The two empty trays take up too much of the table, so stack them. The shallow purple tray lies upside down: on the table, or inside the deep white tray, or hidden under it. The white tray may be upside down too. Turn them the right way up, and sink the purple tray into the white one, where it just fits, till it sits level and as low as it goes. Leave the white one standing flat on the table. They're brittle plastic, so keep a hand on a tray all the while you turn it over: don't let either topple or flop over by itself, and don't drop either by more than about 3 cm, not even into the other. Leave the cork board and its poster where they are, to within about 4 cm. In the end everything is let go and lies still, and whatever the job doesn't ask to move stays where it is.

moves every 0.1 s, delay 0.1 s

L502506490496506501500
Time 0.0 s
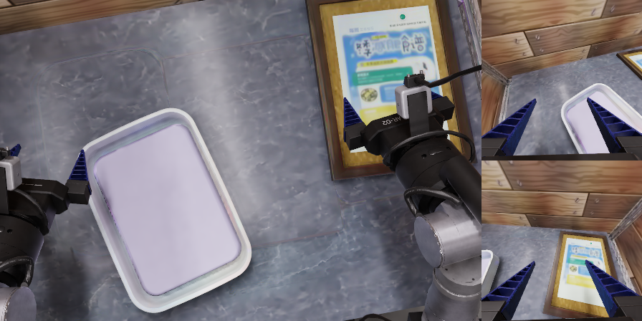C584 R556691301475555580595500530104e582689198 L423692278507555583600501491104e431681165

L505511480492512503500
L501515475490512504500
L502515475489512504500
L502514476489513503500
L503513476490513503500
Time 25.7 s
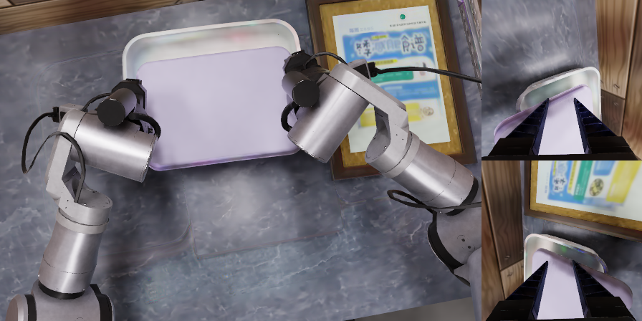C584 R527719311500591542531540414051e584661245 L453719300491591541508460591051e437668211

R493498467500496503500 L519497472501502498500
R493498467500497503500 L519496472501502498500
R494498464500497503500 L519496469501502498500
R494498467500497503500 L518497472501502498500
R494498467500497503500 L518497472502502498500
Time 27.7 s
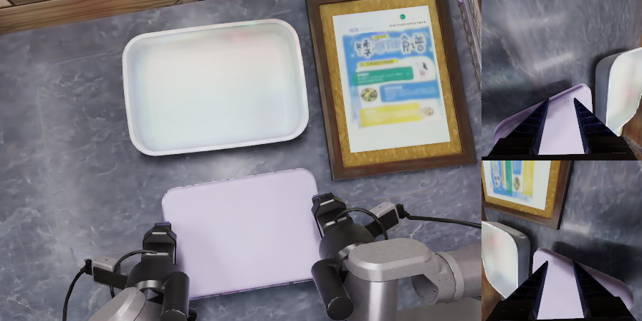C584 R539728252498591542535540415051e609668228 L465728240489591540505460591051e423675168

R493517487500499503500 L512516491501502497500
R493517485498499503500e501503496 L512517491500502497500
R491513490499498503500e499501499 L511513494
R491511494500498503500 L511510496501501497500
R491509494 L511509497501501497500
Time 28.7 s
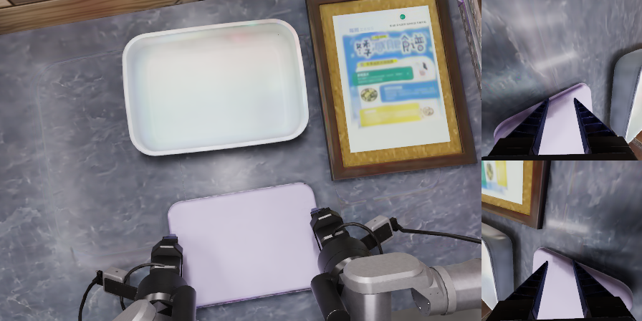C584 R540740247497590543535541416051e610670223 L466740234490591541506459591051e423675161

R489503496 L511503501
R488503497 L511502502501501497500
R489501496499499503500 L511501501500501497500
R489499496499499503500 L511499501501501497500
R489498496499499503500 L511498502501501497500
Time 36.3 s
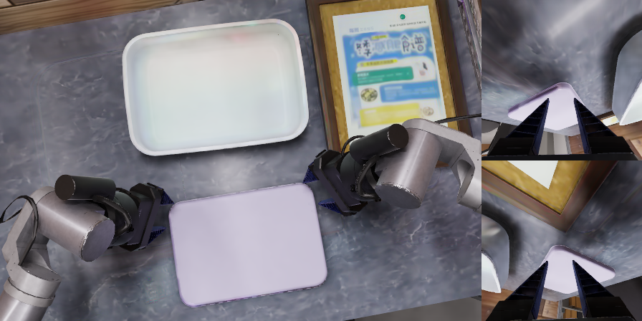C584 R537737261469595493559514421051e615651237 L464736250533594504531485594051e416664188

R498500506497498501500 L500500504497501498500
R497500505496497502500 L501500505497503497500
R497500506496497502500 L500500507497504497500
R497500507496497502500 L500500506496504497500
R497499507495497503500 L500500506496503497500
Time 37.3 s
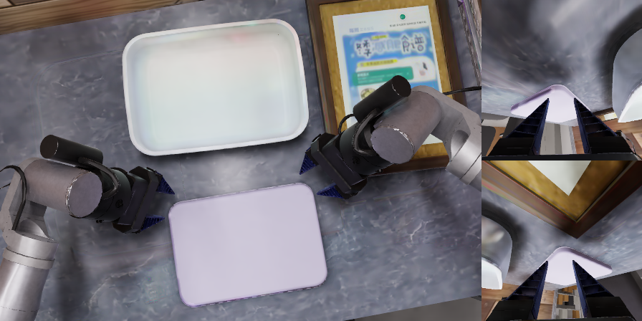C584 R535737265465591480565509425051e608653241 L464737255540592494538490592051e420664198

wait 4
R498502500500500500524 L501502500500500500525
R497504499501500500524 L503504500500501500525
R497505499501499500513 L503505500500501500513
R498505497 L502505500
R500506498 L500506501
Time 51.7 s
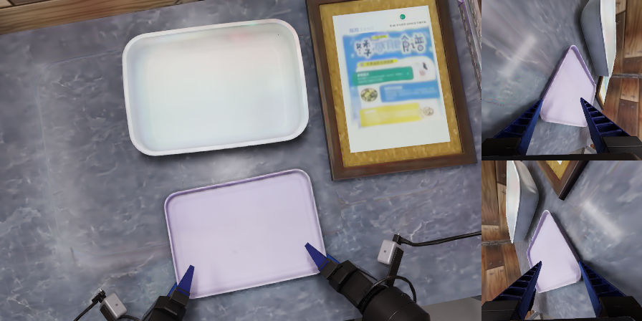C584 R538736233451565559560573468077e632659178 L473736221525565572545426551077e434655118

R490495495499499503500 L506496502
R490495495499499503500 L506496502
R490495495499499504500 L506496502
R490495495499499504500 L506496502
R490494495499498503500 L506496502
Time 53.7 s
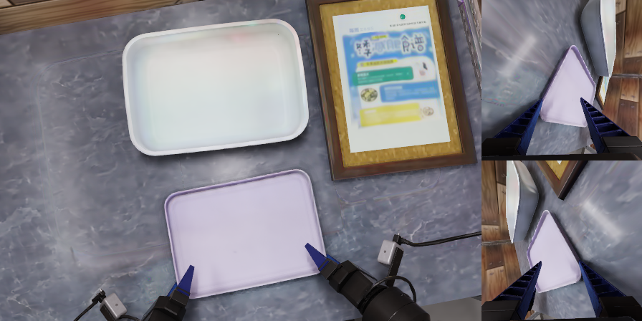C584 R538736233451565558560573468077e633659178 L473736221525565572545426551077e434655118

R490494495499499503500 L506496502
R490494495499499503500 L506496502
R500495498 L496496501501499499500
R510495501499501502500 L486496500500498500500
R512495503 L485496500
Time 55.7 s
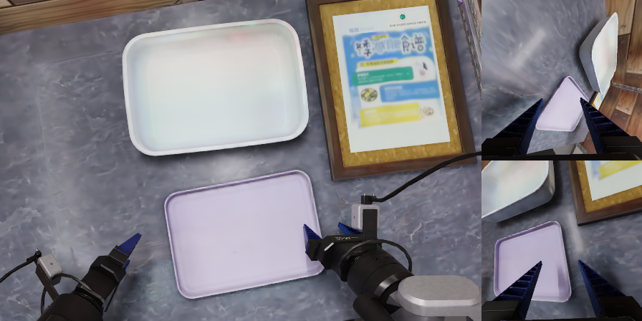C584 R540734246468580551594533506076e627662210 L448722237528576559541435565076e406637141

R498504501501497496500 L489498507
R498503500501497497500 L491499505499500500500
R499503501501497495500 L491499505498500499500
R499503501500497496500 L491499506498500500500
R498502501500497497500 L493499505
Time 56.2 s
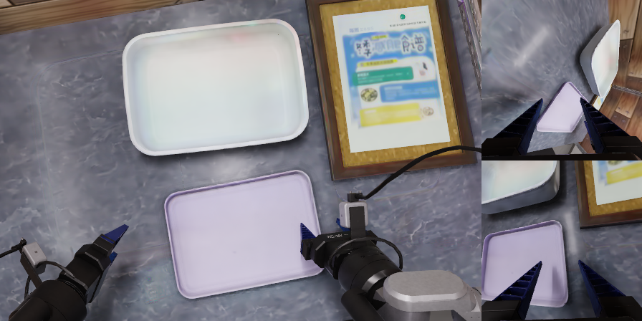C584 R539735246472582550596525512076e623665214 L444721240528578556540437567076e402632148

R500502501501498497500 L494499504498500501500
R499502500501498497500 L493499503
R499503500501497497500 L493498504499500500500
R498502500500498498500 L494499503
L496500502
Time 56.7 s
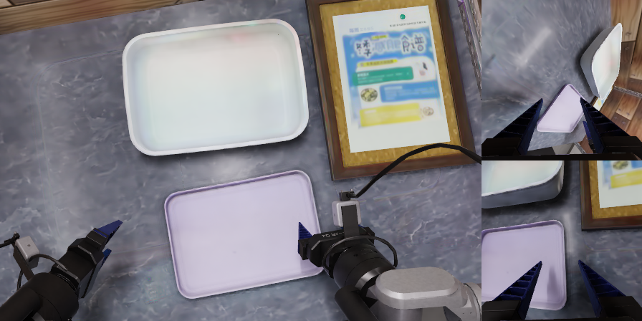C584 R539736247474583550597520516076e621666216 L442720241528579554540439568076e401629151

hold
hold
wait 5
R501503499501500500460
R501505499502500500460
R501507496501500499470
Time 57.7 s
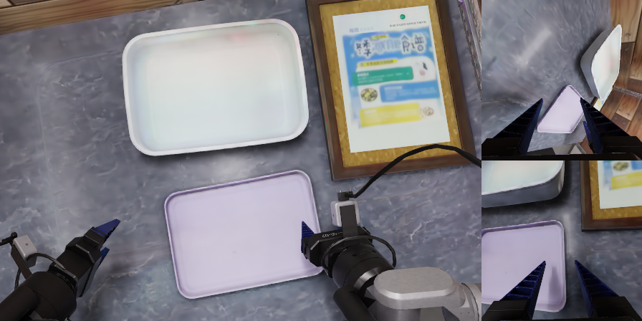C584 R539737247474582552597519517042e621667215 L441720241528579554540439568076e401629152

R500506496501500500489
R500505497
R501506497
R500506499
R500507499
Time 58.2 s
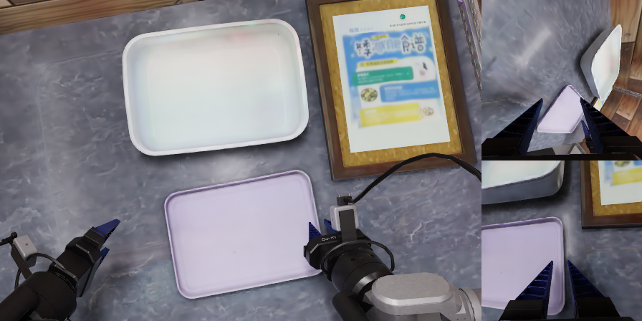C584 R539740246475581552597519518031e620668214 L441720241528579554540439568076e401629152

R500507499
R500505499
R500504499
R500505499
R500507499
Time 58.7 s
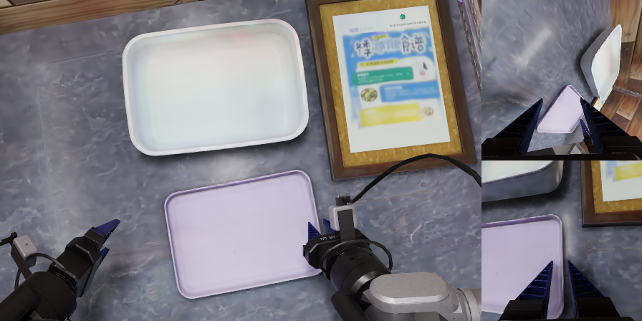C584 R539743246474581552597519518031e620668213 L441720241528579554540439568076e401629152

R499505499
R500504499
R500505499
R500504499
R499502499
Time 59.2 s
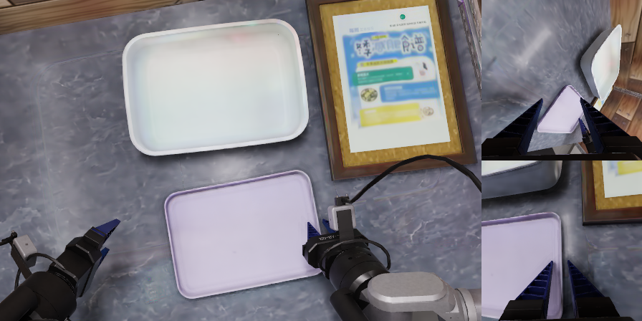C584 R539745246475581552597519518031e620669213 L441720241528579554540439568076e401629152

hold
hold
hold
R500500499500500500469
R500500499500500500469
R500500500500500500484
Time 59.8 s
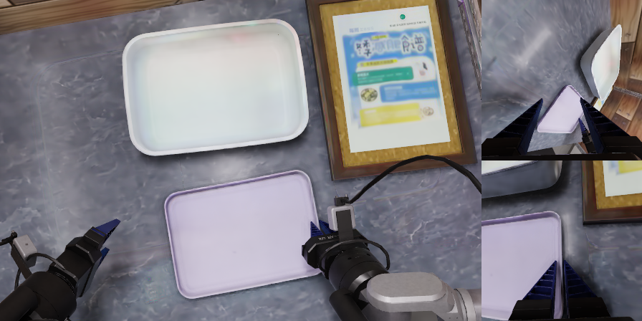C584 R539745246475581552597519517002e620668213 L441720241528579554540439568076e401629152

hold
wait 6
R504482504
R507464509
R506454517
R504454516
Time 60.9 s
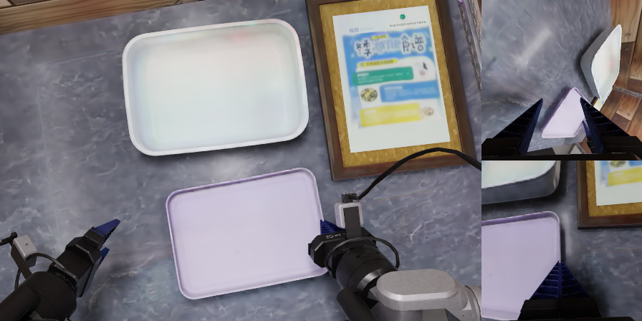C584 R542737247475582551597519517002e622665215 L441720241528579554540439568076e401629152

R502458519
R499461523
R496470530
R493479534502501500499
R495488525
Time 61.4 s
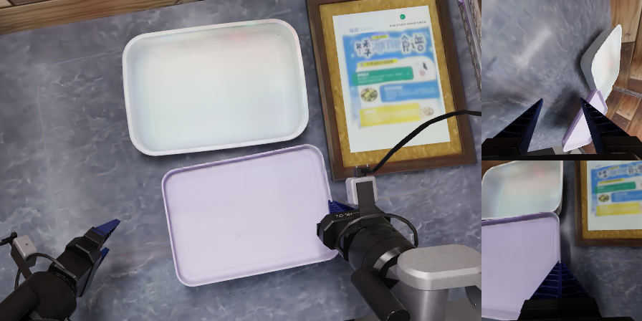C584 R542720258475582551597519517002e624656225 L441720241528579554540439568076e401629152

R492493525
R490496530501501500499
R490494532
R490495531501502501499
R489495534
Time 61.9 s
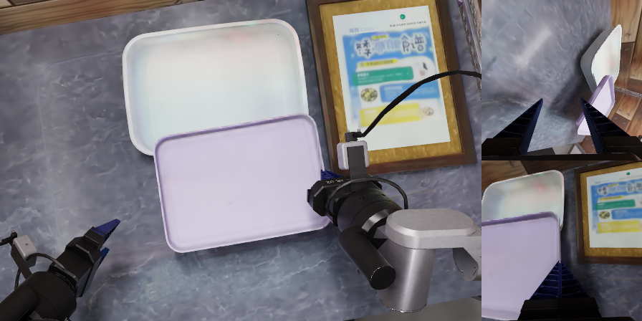C584 R538717271476582552597519515002e619654232 L441720241528579554540439568076e401629152

R490494531
R490495530501501500499
R489496533501502500499
R490495531
R491496530
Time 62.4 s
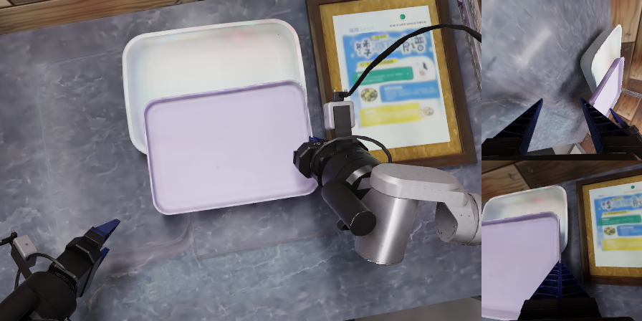C584 R532716288477582553597519513002e611654239 L441720241528579554540439568076e401629152

R489496533500501500499
R491494531
R491496530
R492499531501501500499
R492499529
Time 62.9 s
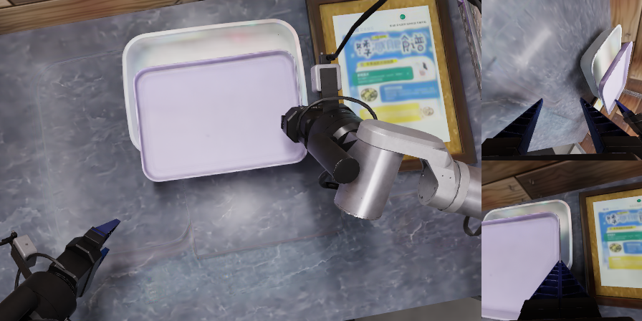C584 R528715303478582553598518512002e603653244 L441720241528579554540439568076e401629152

R496499517
R497499514
R496500515
R496500515
R497500512
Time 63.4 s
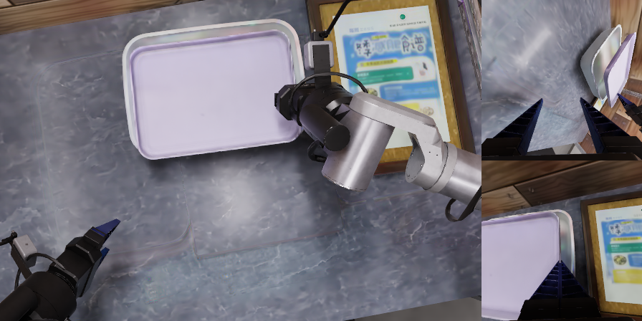C584 R526717310478582553598518511002e598652246 L441720241528579554540439568076e401629152

R498499510
R498499509
R498499508
R497499508
R497498508
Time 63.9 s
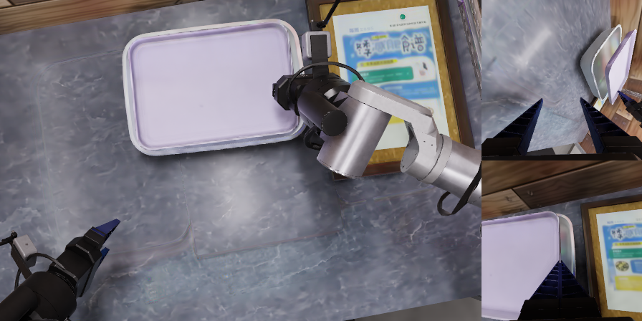C584 R525717314479582553598518511002e596652247 L441720241528579554540439568076e401629152

R498498507
R498498505
R499498502
R498497501
R499497502
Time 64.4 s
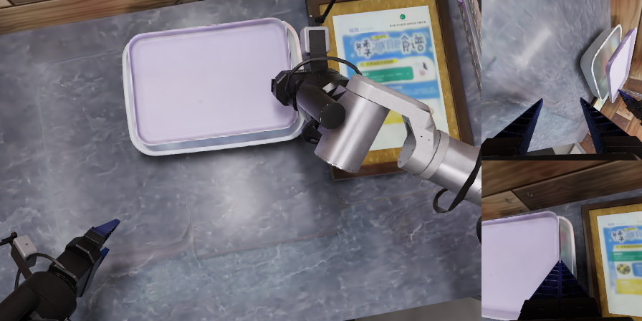C584 R525717316478582554598518511002e595653247 L441720241528579554540439568076e401629152

R499498502
R499498502
R499498501
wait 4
R501514501500501501499
R502529502
R504536498499502498499
R502532497500501496499
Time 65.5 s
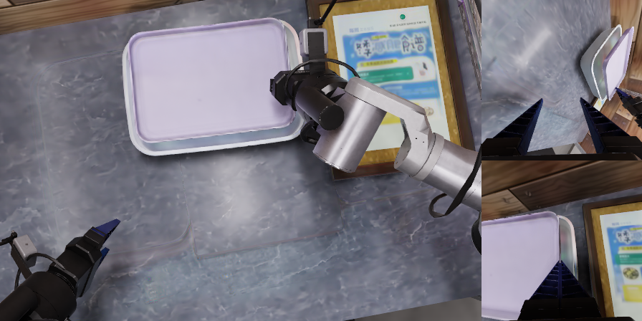C584 R525724317478581555598519511002e594655246 L441720241528579554540439568076e401629152

R499518498
R501516498499500494499
R500517499500500491499
R498514497501500492499
R501512499501501493499
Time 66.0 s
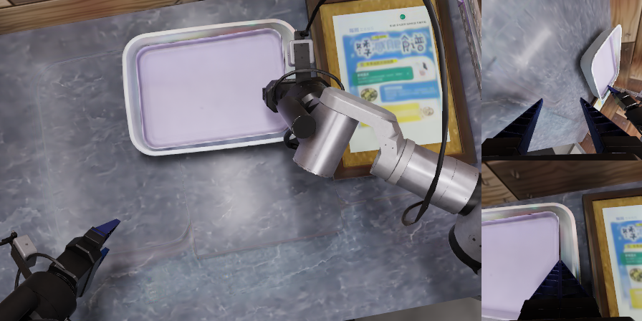C584 R524733316486582555599509511002e586658246 L441720241528579554540439568076e401629152

R501511500500500493499
R501511499500500494499
R502509499500500495499
R503509498500500495499
R504509498500500494499
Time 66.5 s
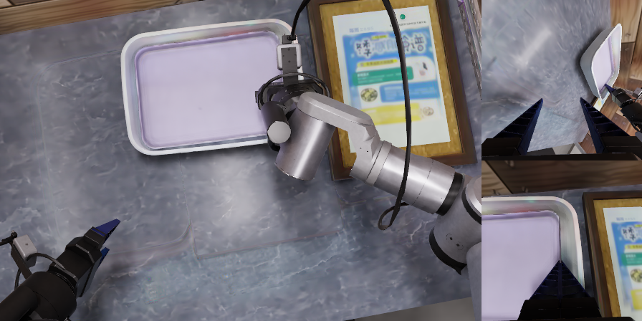C584 R523737317495582557599499511003e579659246 L441720241528579554540439568076e401629152

R504510498500501493498
R504510498500501493498
R504507498500500496498
R504503499
R504502499
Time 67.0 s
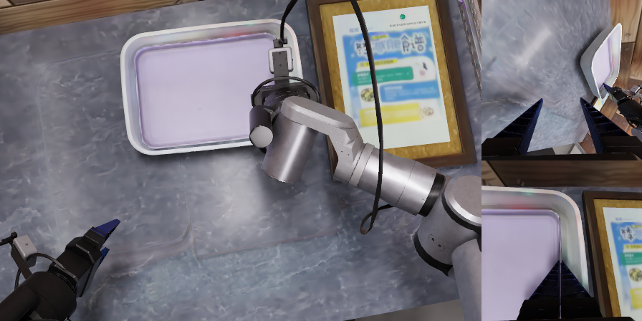C584 R523740317500582557599492510004e574660246 L441720241528579554540439568076e401629152

R504503499
R504503499
R504503499
R504503499
R503502499
R503502499
R503501499
R502501500
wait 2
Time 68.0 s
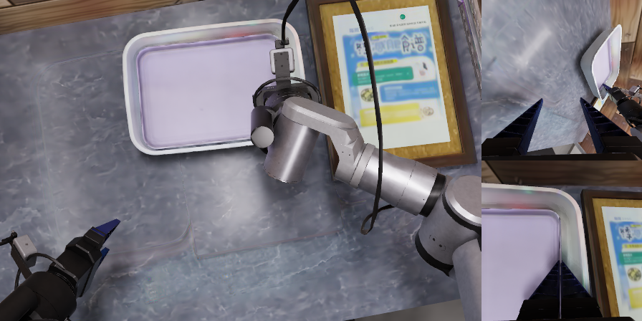C584 R524740316501582557599491510004e575660246 L441720241528579554540439568076e401629152

hold
hold
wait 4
R499499500500500500514
R499499500500500500506
hold
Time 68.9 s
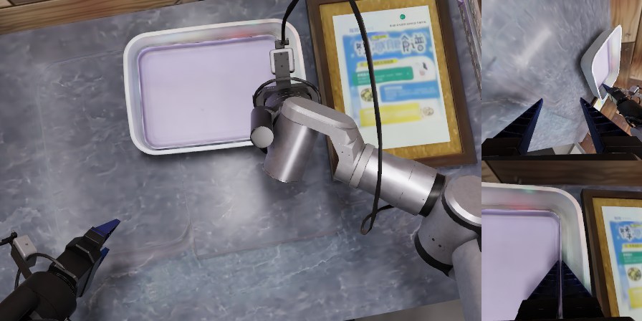C584 R524740316501582557599491510012e575660246 L441720241528579554540439568076e401629152

hold
hold
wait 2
R500497499
R500495497
R499480486
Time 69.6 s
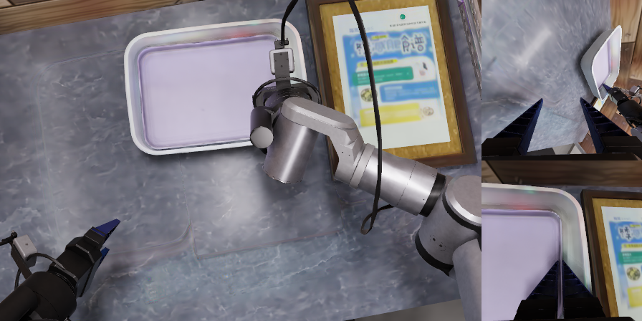C584 R524740316501582557599491511009e575660246 L441720241528579554540439568076e401629152

R499466476
R497461471
R498462470
R499463469
R500464468
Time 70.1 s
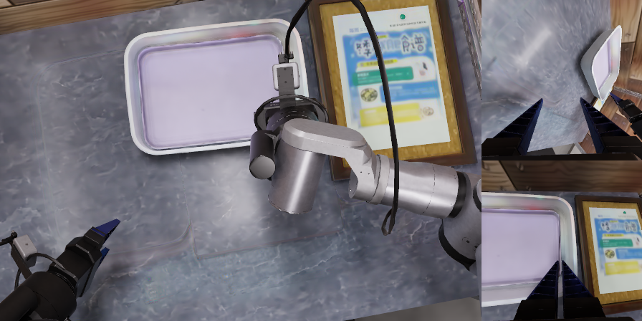C584 R525722303502582557599490510009e583656248 L441720241528579554540439568076e401629152

R501465467
R502465467e508483508
R500479481e504485507
R500493496
hold
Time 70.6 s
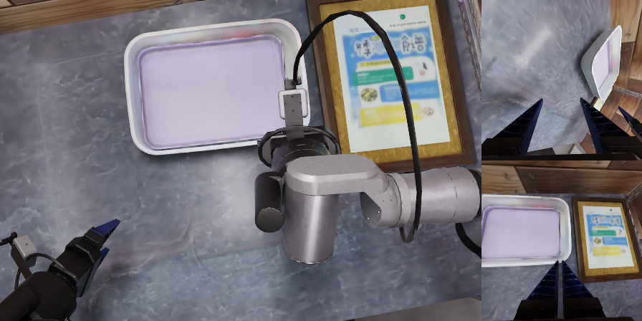C584 R525708289501582557599491511009e587651250 L441720241528579554540439568076e401629152

hold
hold
hold
hold
hold
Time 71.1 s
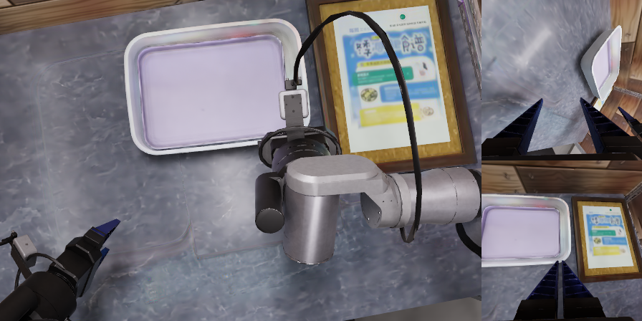C584 R525708289501582557599491510009e587651250 L441720241528579554540439568076e401629152

hold
hold
hold
hold
hold
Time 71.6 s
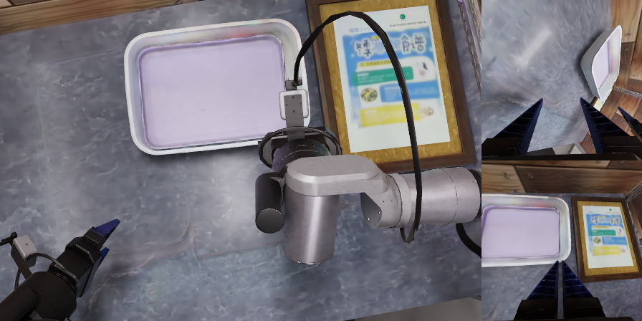C584 R525708289501582557599491510009e587651250 L441720241528579554540439568076e401629152

hold
hold
hold
hold
hold
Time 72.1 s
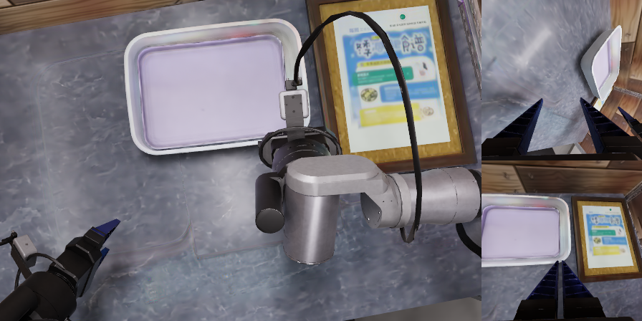C584 R525708289501582557599491510009e587651250 L441720241528579554540439568076e401629152

done
